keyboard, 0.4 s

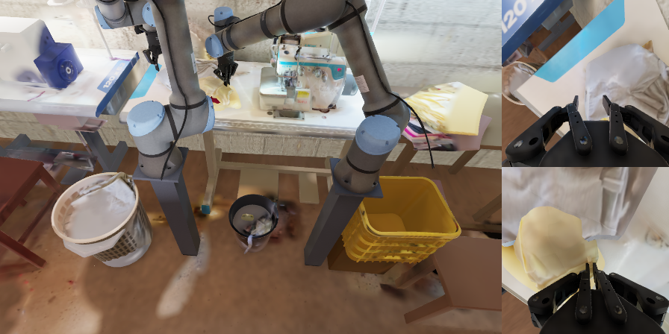R -95 720 1134, 0 100 0, 72 0 69, 9. L -386 649 1144, 0 100 0, 67 0 74, 52. Camera 1512, 2 76 65, 100 -3 0

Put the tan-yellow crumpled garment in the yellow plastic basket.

R> a7 r73 s7 x9
